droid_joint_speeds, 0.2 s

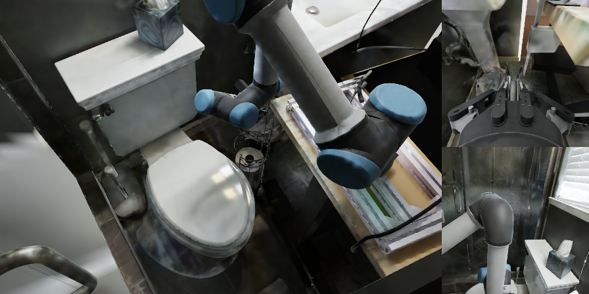R joints -176 -35 127 -162 -139 114, 382 -24 256, -16 -77 -61, -98 20 0, 24. Camera -82 593 1162, 41 -37 -84, -67 -74 0

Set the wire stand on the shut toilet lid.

[-0.01, -0.09, -0.04, 0.12, 0.00, -0.02, 1.00]
